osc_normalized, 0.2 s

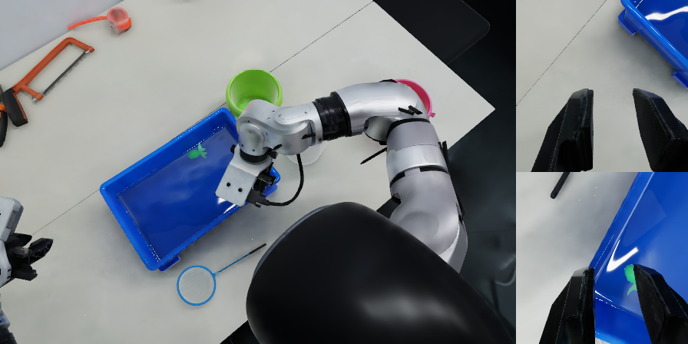R 238 -65 105, -16 27 -95, 92 39 -4, 30. L 368 247 189, 32 -32 -89, -78 -62 -5, 31. Camera 96 39 726, 24 -21 -95, -66 -75 0

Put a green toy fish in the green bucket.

[0.067, -0.035, -0.014, -0.110, -0.015, 0.061, 0.22, 0.000, 0.000, 0.000, 0.000, 0.000, 0.000, 0.23]
